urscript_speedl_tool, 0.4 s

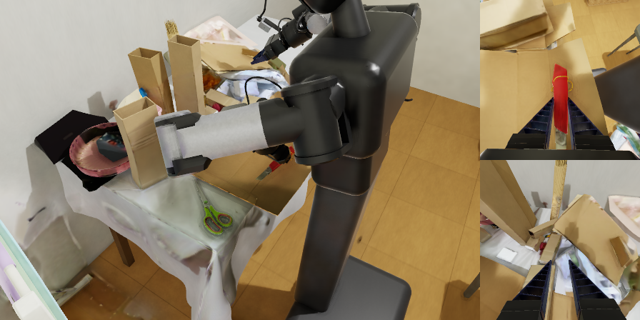R 52 731 1287, -78 59 18, 26 4 97, 36. L 129 865 892, 38 82 43, 74 0 -67, 28. Camera 928, 0 70 72, 100 0 0

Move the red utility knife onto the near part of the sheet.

speedl(in_tool([0.000, 0.000, 0.000, 0.00, 0.00, 0.00]), a=5) # right
rq_move(167) # right
speedl(in_tool([-0.013, 0.048, 0.018, -0.01, 0.00, 0.00]), a=5) # left
rq_move(255) # left
